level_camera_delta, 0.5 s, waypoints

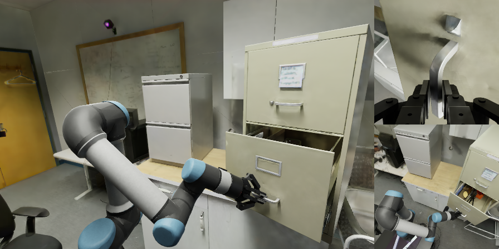R 241 421 566, 85 50 14, 42 -82 40, 12. Camera 645, -1 24 97, 100 5 0

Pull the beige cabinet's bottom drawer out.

R470499472500500500488
